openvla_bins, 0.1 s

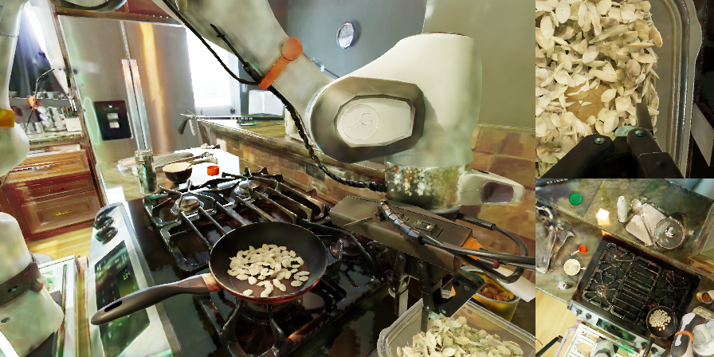R 202 187 362, 9 96 25, -55 -16 82, 32. Camera 373, -1 -94 -35

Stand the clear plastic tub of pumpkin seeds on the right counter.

126 115 125 128 128 128 92
